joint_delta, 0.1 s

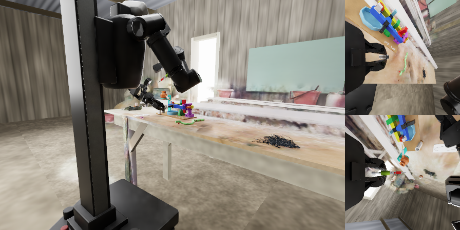R joints -27 -24 31 -126 66 -21 59, 475 67 321, 62 67 -41, -11 59 80, 19. L joints 122 122 78 -126 42 13 10, 324 -22 80, 34 -78 -53, -94 -30 -17, 18. Camera -577 -840 258, 76 62 -18, 63 -77 0

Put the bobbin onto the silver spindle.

R513470478506458473458486 L480488491475470529489486
